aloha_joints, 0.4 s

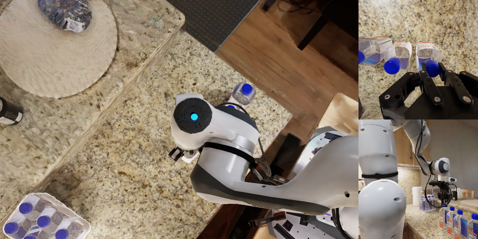R joints -18 -7 32 -134 7 127 21, 473 125 178, -2 1 -100, 18 98 0, 29. Camera 425 246 1150, 11 -17 -98, -85 -53 0
[-0.312, -0.129, 0.553, -2.333, 0.128, 2.220, 0.371, 0.33]

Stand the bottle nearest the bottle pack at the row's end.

[-0.315, -0.156, 0.547, -2.379, 0.136, 2.256, 0.358, 0.00]
